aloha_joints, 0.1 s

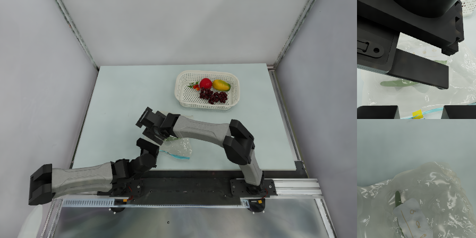R joints 66 117 97 -42 19 1, 239 98 105, 48 29 -83, 79 -54 28, 73. L joints -73 41 12 -11 -41 -27, 151 140 61, 79 -36 -49, -43 -90 -3, 12. Camera -177 1 955, 50 3 -87, 0 -100 -3
[-1.272, 0.707, 0.208, -0.199, -0.709, -0.470, 0.16, 1.156, 2.038, 1.699, -0.726, 0.332, 0.016, 0.99]

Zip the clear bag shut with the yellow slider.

[-1.288, 0.700, 0.215, -0.203, -0.635, -0.476, 0.00, 1.154, 2.069, 1.688, -0.716, 0.314, 0.024, 1.00]
